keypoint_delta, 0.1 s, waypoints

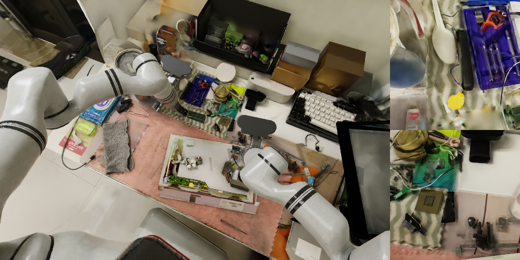R 170 711 220, 8 92 39, 97 1 -24, 36. L -58 707 369, 14 97 20, 85 -2 -53, 34. Camera 752, 0 92 38, 100 0 0

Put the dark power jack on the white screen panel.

R503501502497500502505500500 L497501505498500503506500500
